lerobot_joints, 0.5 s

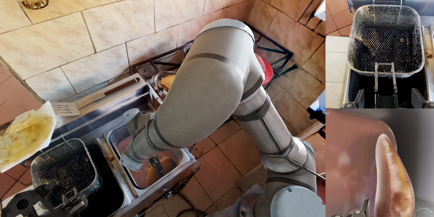R joints -57 -135 -111 -59 111 116, 355 -112 711, -64 0 -76, -76 0 64, 55. L joints -82 -59 -153 -29 88 3, 348 197 999, 48 3 -88, 7 -100 0, 69. Camera 156 1 1562, 47 -32 -82, -56 -83 0
{"right_j1.pos": -57.3, "right_j2.pos": -134.8, "right_j3.pos": -111.1, "right_j4.pos": -59.5, "right_j5.pos": 110.5, "right_j6.pos": 115.7, "right_grip.pos": 63, "left_j1.pos": -81.7, "left_j2.pos": -59.4, "left_j3.pos": -152.9, "left_j4.pos": -29.3, "left_j5.pos": 87.9, "left_j6.pos": 3.4, "left_grip.pos": 78}

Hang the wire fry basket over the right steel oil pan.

{"right_j1.pos": -58.2, "right_j2.pos": -135.2, "right_j3.pos": -110.3, "right_j4.pos": -60.2, "right_j5.pos": 110.0, "right_j6.pos": 114.9, "right_grip.pos": 48, "left_j1.pos": -81.5, "left_j2.pos": -69.7, "left_j3.pos": -158.8, "left_j4.pos": -13.2, "left_j5.pos": 87.8, "left_j6.pos": 3.6, "left_grip.pos": 78}
